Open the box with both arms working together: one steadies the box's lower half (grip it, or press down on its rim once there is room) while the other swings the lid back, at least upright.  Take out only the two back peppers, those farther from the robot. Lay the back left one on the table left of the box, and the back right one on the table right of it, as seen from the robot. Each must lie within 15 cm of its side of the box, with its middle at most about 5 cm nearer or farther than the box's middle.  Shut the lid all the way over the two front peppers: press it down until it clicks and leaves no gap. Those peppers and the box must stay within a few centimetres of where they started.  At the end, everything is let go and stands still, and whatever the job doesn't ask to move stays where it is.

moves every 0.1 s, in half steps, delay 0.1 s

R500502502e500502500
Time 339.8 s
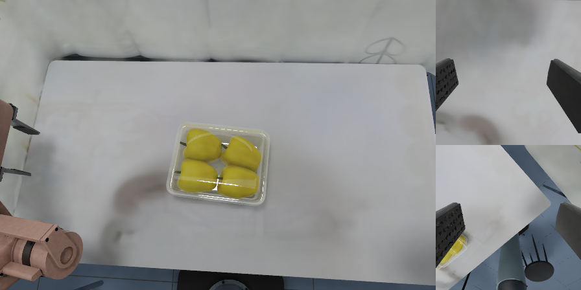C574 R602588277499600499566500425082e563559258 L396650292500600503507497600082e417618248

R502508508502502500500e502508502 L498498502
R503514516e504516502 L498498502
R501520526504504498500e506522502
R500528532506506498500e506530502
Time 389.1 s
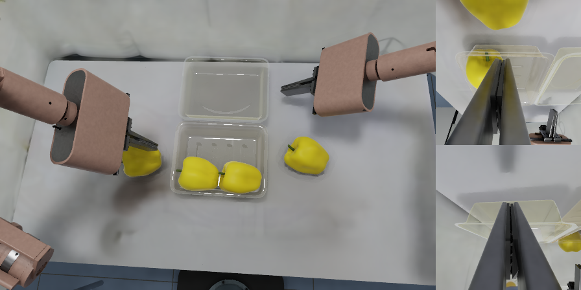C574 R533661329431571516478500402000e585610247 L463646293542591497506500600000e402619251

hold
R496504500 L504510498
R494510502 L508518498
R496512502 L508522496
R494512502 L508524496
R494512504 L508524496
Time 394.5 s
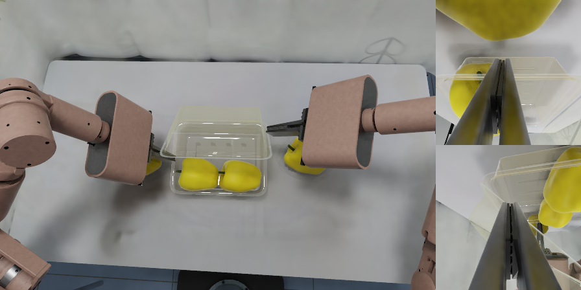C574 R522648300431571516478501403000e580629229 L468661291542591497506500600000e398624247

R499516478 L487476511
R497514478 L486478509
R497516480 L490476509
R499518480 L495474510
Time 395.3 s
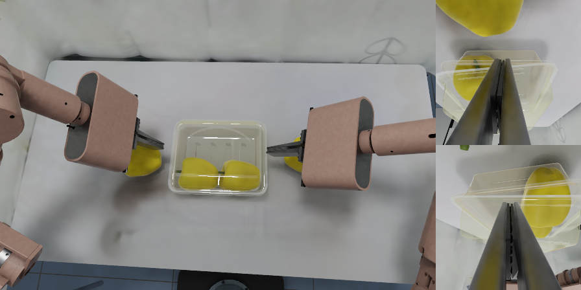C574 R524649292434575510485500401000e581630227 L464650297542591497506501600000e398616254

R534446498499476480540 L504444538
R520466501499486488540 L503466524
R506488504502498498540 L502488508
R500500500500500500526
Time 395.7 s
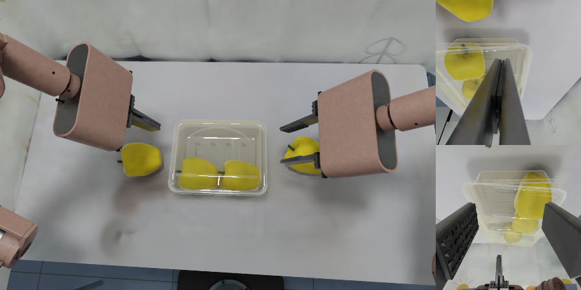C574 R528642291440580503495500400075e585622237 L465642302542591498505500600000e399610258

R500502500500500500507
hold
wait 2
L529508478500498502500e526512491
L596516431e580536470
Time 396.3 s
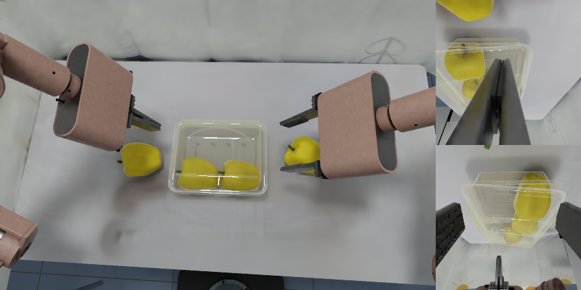C574 R528642291440580503495500400082e585622237 L467643301541591498504500600000e404611257

L646510394500498500500e620544451
L625496407500500496500e602532456
L560494455e547514477
L513498489
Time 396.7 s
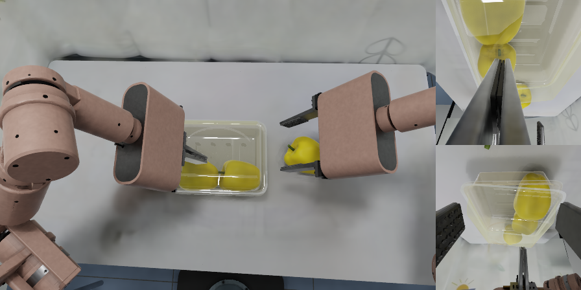C574 R528642291440580503495500400082e585622237 L490643284542591498504500600000e418617251

hold
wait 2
L502512500
L504524498
L502520498
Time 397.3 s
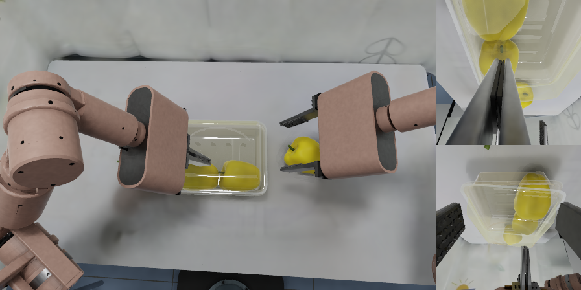C574 R528642291440580503495500400082e585622237 L490645284542591498504500600000e419618250

L500516496
L500518494
L500518494
L500514496
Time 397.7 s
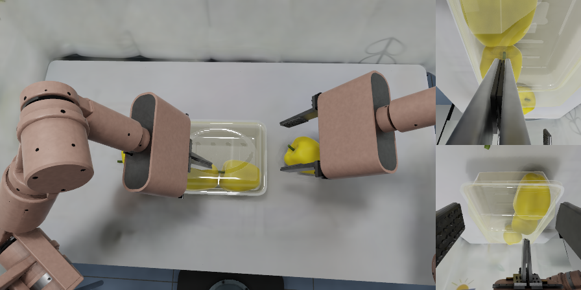C574 R528642291440580503495500400082e585622237 L490649283542591498504500600000e418620248

L500512498
L500510500
L500506500
hold
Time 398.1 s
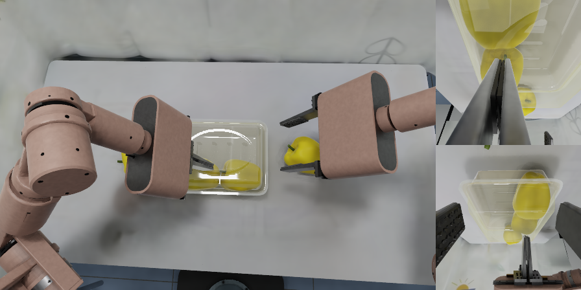C574 R528642291440580503495500400082e585622237 L491650283543590499504500600000e418621247

L498480498
L498458498
L499440520500500500540
L500422542500500500540
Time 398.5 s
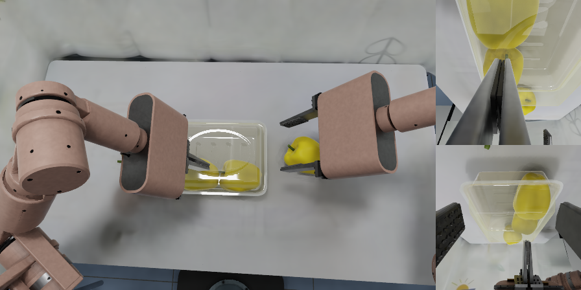C574 R528642291440580503495500400082e585622237 L489644284542591498503501600022e419617250

L500450530500500500540
L501484510502500500540e493486512
L500500500500500500526
L498500500500500500507
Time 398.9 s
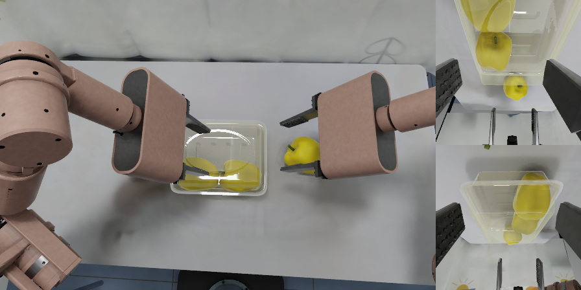C574 R528642291440580503495500400082e585622237 L490637287542591498504501600077e420611254

hold
hold
hold
hold
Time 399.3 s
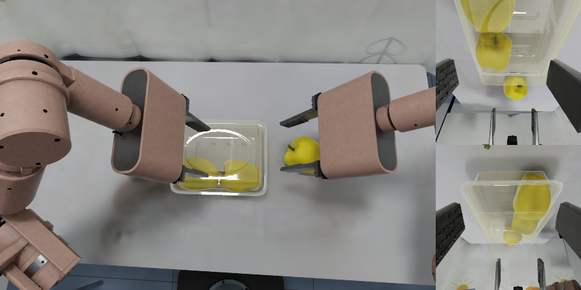C574 R528642291440580503495500400082e585622237 L490637288542591498504501600081e420611255

hold
hold
hold
hold
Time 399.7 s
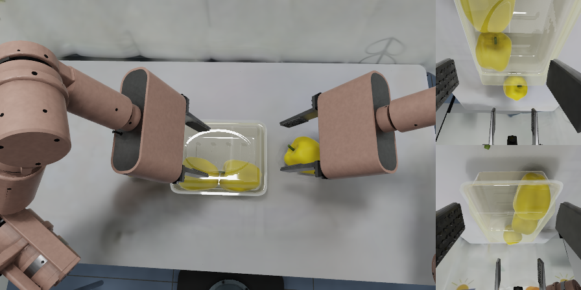C574 R528642291440580503495500400082e585622237 L490637288542591498504501600081e420611255

hold
hold
hold
hold
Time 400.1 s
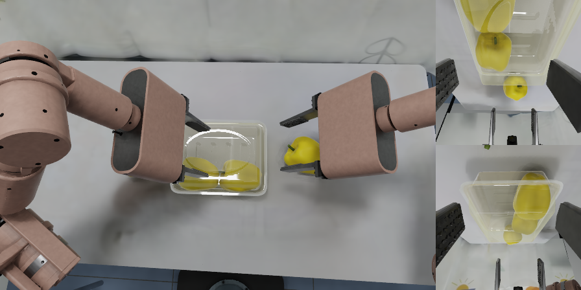C574 R528642291440580503495500400082e585622237 L490637288542591498503501600081e420611255

done
